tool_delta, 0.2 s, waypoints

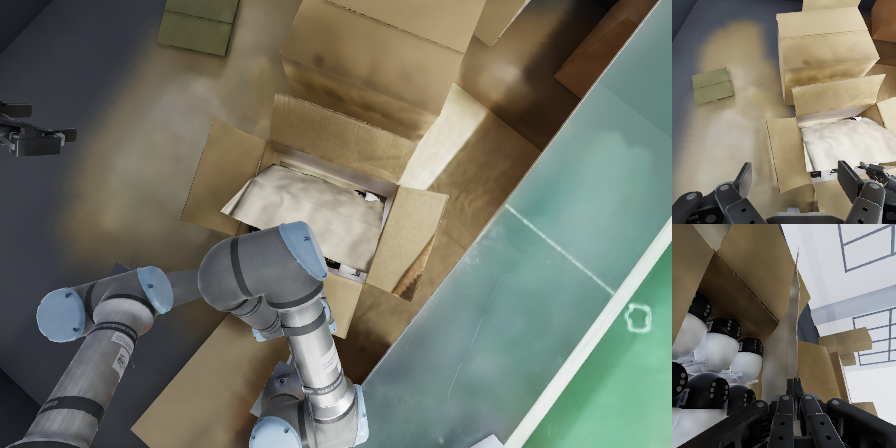R -140 1127 23, -34 33 88, 14 -91 39, 4. L -475 522 213, 23 89 40, 88 -1 -48, 88. Camera 952, 0 100 8, 100 0 0

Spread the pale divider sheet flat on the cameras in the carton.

R494477506506500504496
